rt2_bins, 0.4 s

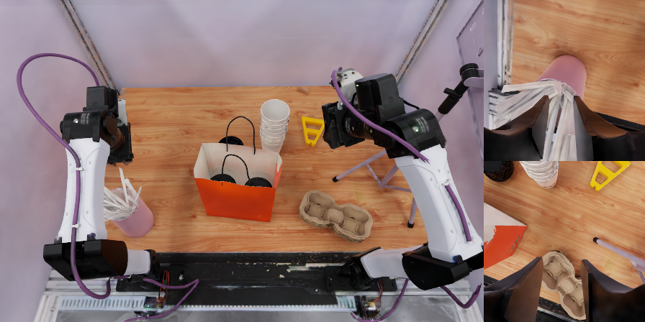R 280 -193 341, 67 27 -70, 38 -93 1, 37. L 255 360 262, 40 24 -89, 20 -97 -17, 24. Camera -166 22 945, 52 2 -85, 0 -100 -2

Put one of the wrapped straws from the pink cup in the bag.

0 128 128 128 128 128 128 147 124 129 115 128 130 129 183
